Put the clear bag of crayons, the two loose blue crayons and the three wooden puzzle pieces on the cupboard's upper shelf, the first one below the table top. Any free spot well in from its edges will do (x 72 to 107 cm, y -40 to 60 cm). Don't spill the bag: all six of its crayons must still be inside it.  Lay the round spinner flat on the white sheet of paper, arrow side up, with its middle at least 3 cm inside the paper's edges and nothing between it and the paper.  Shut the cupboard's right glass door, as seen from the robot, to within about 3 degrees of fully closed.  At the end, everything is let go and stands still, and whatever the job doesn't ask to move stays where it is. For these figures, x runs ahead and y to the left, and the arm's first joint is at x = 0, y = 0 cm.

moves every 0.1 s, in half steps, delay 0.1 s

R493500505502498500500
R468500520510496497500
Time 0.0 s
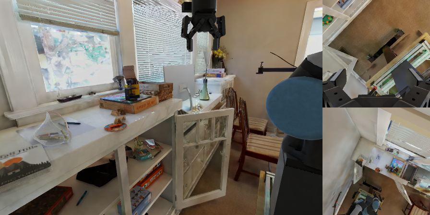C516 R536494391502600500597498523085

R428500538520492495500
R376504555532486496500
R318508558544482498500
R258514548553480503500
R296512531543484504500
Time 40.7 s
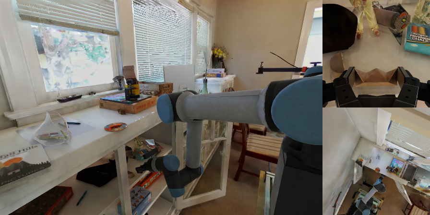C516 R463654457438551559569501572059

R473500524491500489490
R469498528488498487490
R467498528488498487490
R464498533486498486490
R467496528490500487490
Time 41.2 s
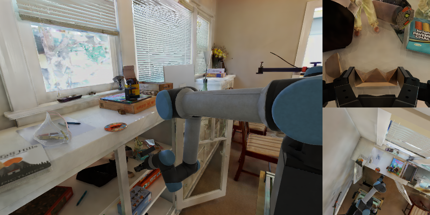C516 R460656461442559555569501572059

R465496529488500487490
R466496531488500487490
R462496533488500485490
R467494528491500489490
R465496529493500491490
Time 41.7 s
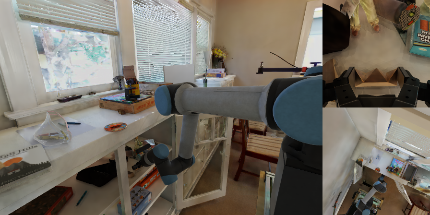C516 R456657464446567551569501572059

R465500529495500495490
R464504531
R469500526498498498490
R473510522
R478518517
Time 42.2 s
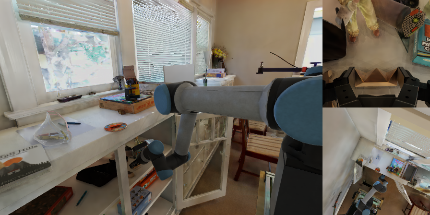C516 R452658469448570549569501572059

R483518512
R487514508
R490508503
R494504501500500498517
R496502499500500498517
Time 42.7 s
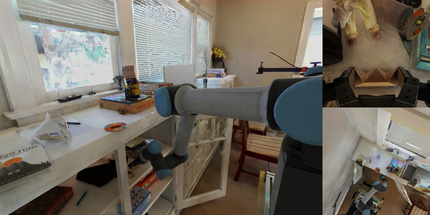C516 R450660471448571548569501572059

R496500499500500500517
R498500498500500500517
R503488494502500500517
R509478491500500500505
R511474489
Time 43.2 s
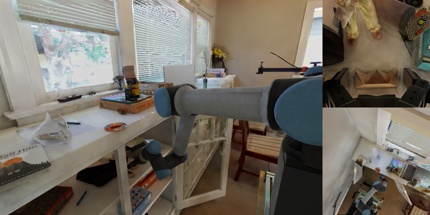C516 R450660470449571548569501572076

R513462490
R513456490
R511456492
R513454492502500502509
R513450492502500502509
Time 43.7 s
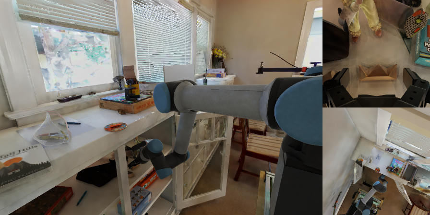C516 R452657467449572548569501572076

R511454494502500502509
R508462499502500502509
R504470503
R503478506
R501482508
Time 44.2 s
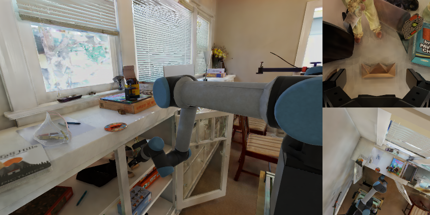C516 R453653466449572548569501573085

R501486508
R501490506
R501494504
hold
hold
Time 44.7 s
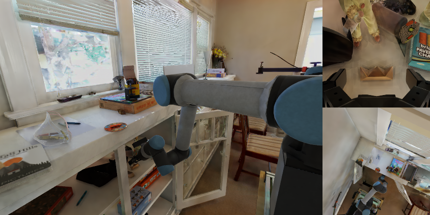C516 R454651467448571548569501572085

R500504500
R500504498
R500504498
R500504498
R500504498
R500506498
R500506498
R502506498
R501506496
R501504496
R502502498
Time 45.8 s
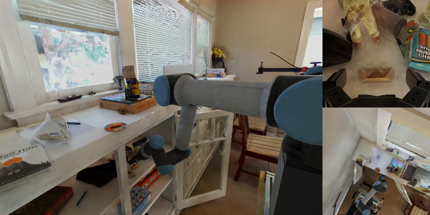C516 R453651467448571549569501572085

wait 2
R505500489498504498500
R519494463494514497500
R545484426487530496500
R574464385483546494500
R606440351481562492500
R635418327485572492500
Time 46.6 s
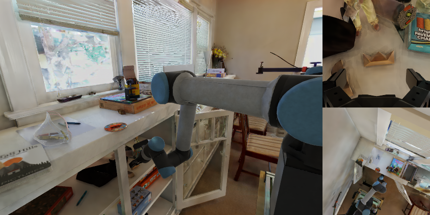C516 R459651458456575550576502565085

R655398316489576491500
R625412361495558495500
R626404370499554496500
R617406390502548498500
R597418413504538497500
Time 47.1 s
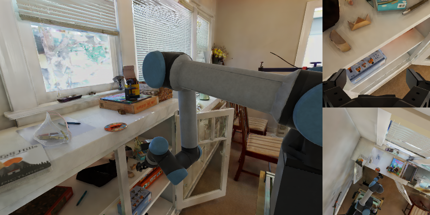C516 R479640434477580556594502535085

R567436441504528499500
R540456467504516499500
R518472486502508502500
R505480495
R498486500
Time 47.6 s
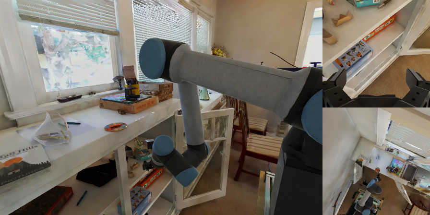C516 R490633424487579559597500522085

R496486503
R495488505
R495492505
R496496503
hold
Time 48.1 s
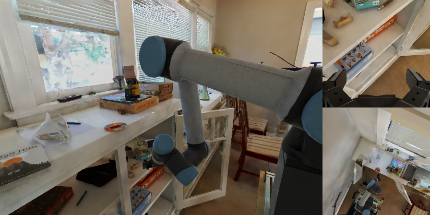C516 R490631424486579560598501522085

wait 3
R498494500500502498500
R492468501500508498500
R486430502500516498500
R480382501502526498500
R479334495503536496500
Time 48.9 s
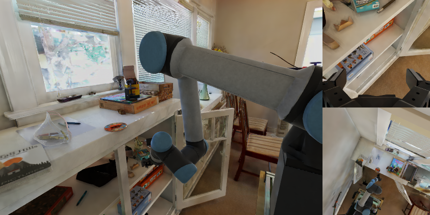C516 R488627425488579560598501519085

R484292484507542495500
R496258470512546496500
R510238456516548496500
R515294462514536498500
R528294454516534498500
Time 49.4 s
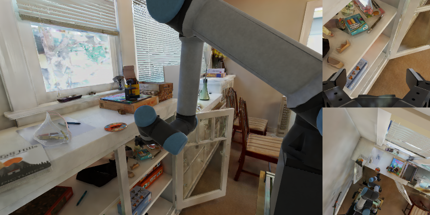C516 R486596422502577564600499498085

R540300448518532500500
R547304445520530499500
R550322447520526499500
R545362456516520500500
R532408470512512500500
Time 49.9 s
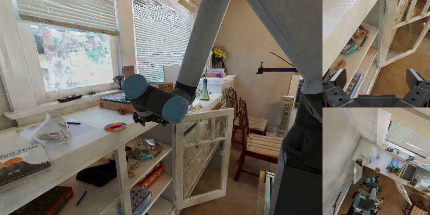C516 R491567415513570570598500481085

R522446481506508499500
R513474490
R507488495
R506496497
R504498497
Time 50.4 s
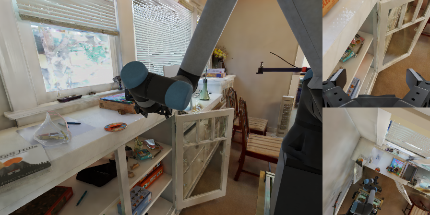C516 R494558412516568572597501477085

hold
hold
hold
hold
hold
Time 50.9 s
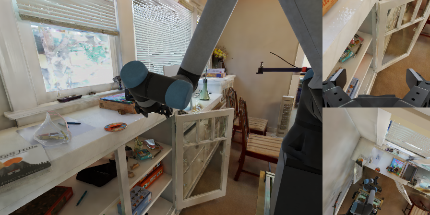C516 R494557412517568571597500477085

hold
R494502503
R481504511500502500500
R461508523498506502500
R436512539498512500500
R412516554496516501500
R392518569496522501500
R373518581496526501500
